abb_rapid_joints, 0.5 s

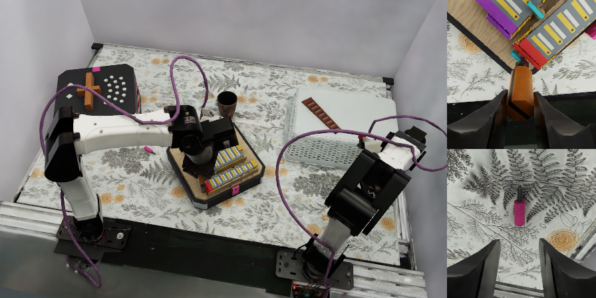R joints -34 86 57 -53 -10 -51, 216 -444 70, 20 6 -98, 31 -95 0, 33. L joints -66 95 84 -69 -19 -57, 159 23 151, 37 -3 -93, -11 -99 -1, 20. Camera -328 -114 988, 56 9 -82, 17 -98 1
T_ROB_R: MoveAbsJ [-33.6,86.2,56.6,-53.2,-10.0,-50.8], vmax, fine, tool0;
T_ROB_R: g_MoveTo 33.3;
T_ROB_L: MoveAbsJ [-66.0,95.4,84.4,-68.9,-19.1,-57.4], vmax, fine, tool0;
T_ROB_L: g_MoveTo 19.9;

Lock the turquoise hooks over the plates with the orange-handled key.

T_ROB_R: g_MoveTo 34.2;
T_ROB_L: MoveAbsJ [-64.1,90.9,78.2,-59.3,-12.1,-29.9], vmax, fine, tool0;
T_ROB_L: g_MoveTo 0.0;
